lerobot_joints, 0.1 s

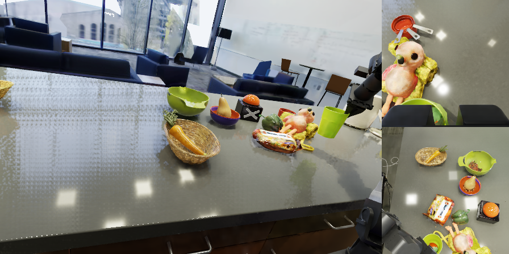R joints -42 116 120 -53 -1 3, 381 -330 168, 51 -42 -75, -68 -73 -6, 4. Camera -133 549 344, 83 -39 -40, -33 -92 21
{"j1.pos": -41.5, "j2.pos": 116.1, "j3.pos": 120.0, "j4.pos": -52.7, "j5.pos": -1.4, "j6.pos": 3.4, "grip.pos": 5}

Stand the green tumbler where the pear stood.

{"j1.pos": -43.7, "j2.pos": 119.5, "j3.pos": 115.8, "j4.pos": -45.0, "j5.pos": -0.7, "j6.pos": 4.1, "grip.pos": 0}
